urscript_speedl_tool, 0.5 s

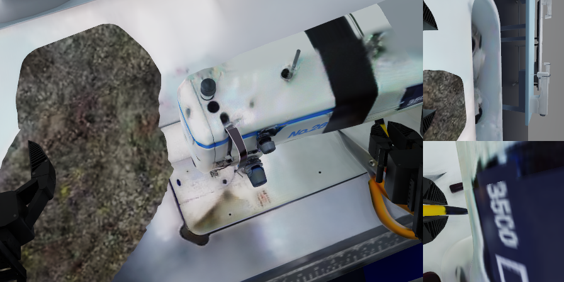R 254 717 277, -8 67 74, 99 0 11, 14. L -286 656 236, -22 29 93, 97 -1 23, 94. Camera 762, 0 94 35, 100 0 0

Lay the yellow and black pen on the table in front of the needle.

speedl(in_tool([-0.016, -0.023, -0.023, 0.16, 0.01, -0.15]), a=5) # right
rq_move(255) # right
speedl(in_tool([0.000, 0.000, 0.000, 0.00, 0.00, 0.00]), a=5) # left
rq_move(0) # left
